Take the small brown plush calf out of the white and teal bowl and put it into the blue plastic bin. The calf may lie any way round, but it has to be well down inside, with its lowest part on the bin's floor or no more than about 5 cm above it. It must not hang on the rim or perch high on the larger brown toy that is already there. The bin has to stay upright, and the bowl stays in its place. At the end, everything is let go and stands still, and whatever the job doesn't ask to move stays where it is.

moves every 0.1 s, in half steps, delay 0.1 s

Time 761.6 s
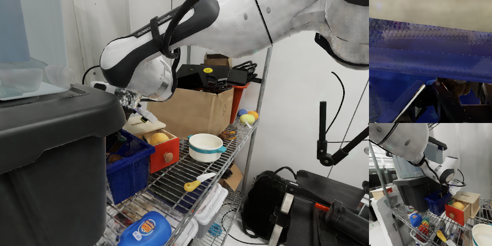C521 R436574365457588479571518432041e560483315

R494522497
R496516498
R498512500
R500506500
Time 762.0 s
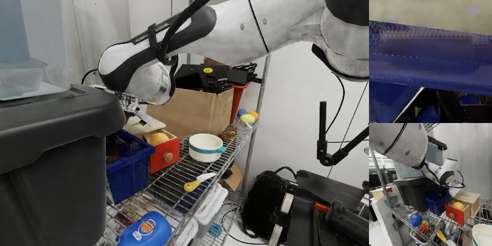C521 R434576365457588479571518432041e558487314

R502504500
R502504498
R504504496
R502504496
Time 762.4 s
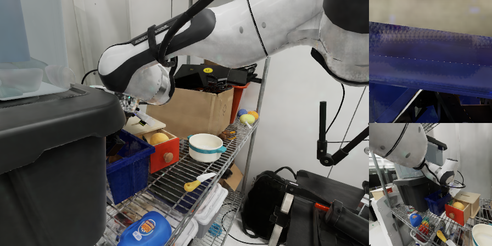C521 R434576365458588479571518432041e558489313

R502504498
hold
hold
hold
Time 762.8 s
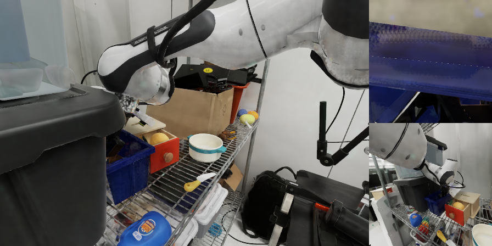C521 R435577365459589479571517432041e558490312

hold
R500498500498500500519
R500498500498500500519
R500498500500500502519e500500502
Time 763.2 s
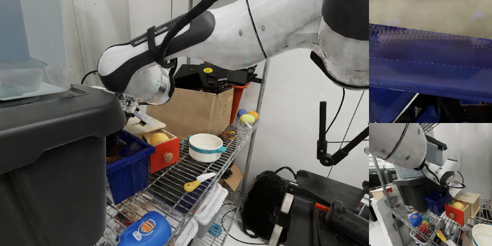C521 R435577365459589479572517432044e558490312

R498500500500500502512e502496502
Re502496502
hold
hold
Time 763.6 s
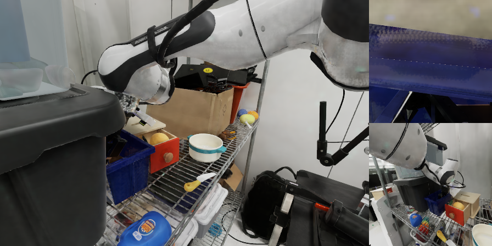C521 R435577365459589478572517432060e558491312

hold
hold
hold
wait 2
R508480499
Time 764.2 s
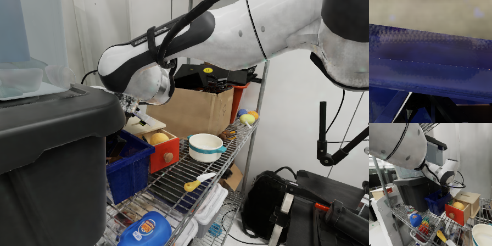C521 R435577365459589479572517432060e558490312

R516458501
R532422505
R546390506
R560368505496498496528
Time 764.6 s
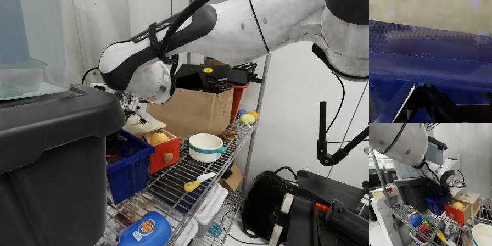C521 R434573367456588480570520432060e559485314

R568360502497498494528
R574360498497498494525
R579366495497498494515
R565408488497498492505
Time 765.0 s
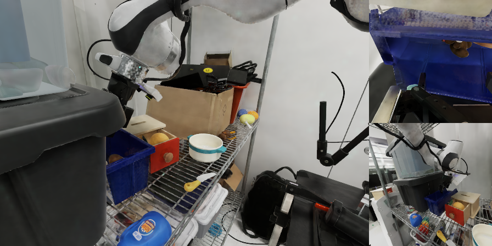C521 R439553371455587480570521432085e565467319

R552448480497498492500
R538480477497498492500
R526496476495498494500
R520496482497498494500
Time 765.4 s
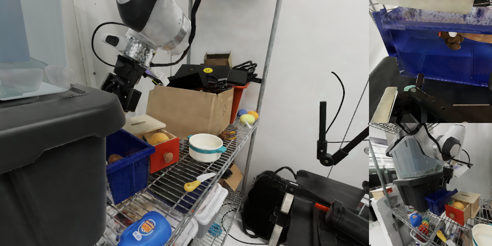C521 R445545370456588480571520432088e570457320

R517492489
R513488493
R510486497
R508490497
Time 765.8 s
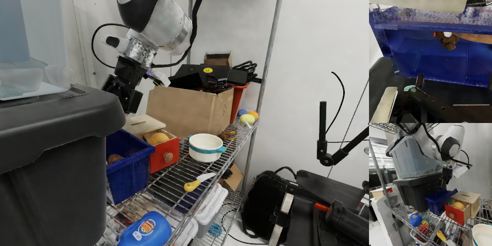C521 R446545369458588479572518433088e571455320

R504496498
hold
R498504500
R498504500
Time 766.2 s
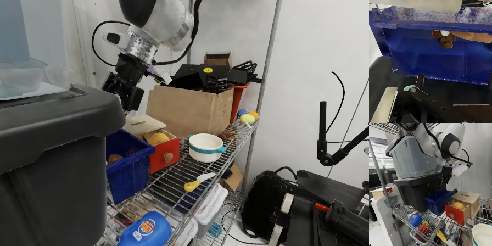C521 R447544368459588478572517433088e571454320

R496504502
R496502502
R496502504
R496502504
R496502504
R496502504
R496502504
R496502504
R496502504
R496502504
R496502504
R496502504
R496502502
R496502502
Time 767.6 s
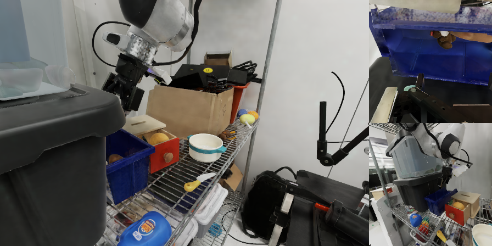C521 R447544368459588478572517432088e571454320

hold
hold
hold
hold
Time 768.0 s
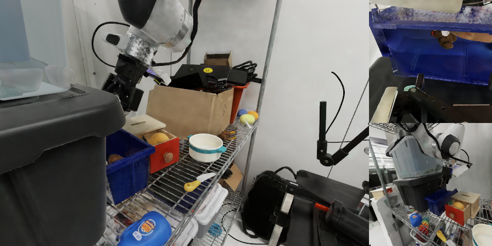C521 R447544368458588478572517432088e571454320

hold
hold
hold
hold
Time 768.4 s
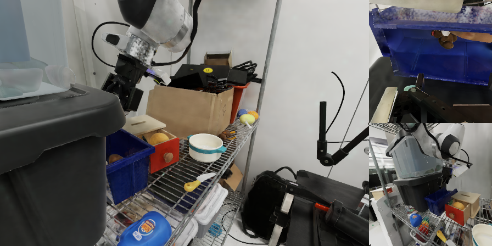C521 R447544369458588479572517432088e571454320

done
